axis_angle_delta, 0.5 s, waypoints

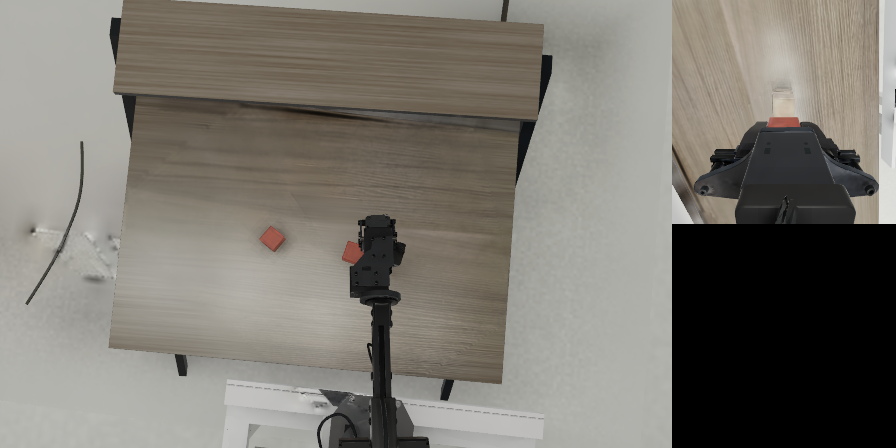R 293 32 154, -2 -2 -100, -98 17 2, 29. Camera 177 73 1303, 13 2 -99, 12 -99 0

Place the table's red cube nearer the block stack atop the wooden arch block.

position: -0.3 -0.6 -1.1; rotation: -0.07 -0.67 -0.74 0.6; gripper: 0.0
